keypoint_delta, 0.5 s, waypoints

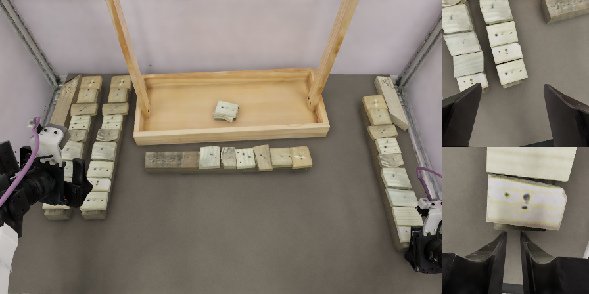R 459 843 192, -6 85 52, 100 1 10, 17. L -334 679 311, 19 69 70, 97 -1 -25, 80. Camera 875, -1 86 51, 100 1 0

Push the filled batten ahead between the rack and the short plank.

R505487557516500506507497503 L500500500504500499496500501
